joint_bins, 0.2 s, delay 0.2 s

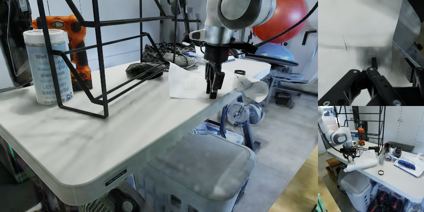R joints 17 5 -8 -146 1 152 -44, 454 65 17, 1 0 -100, -77 64 -1, 45. Camera 64 648 280, 68 -60 -42, -66 -75 1

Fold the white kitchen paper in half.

128 127 128 126 129 131 128 14
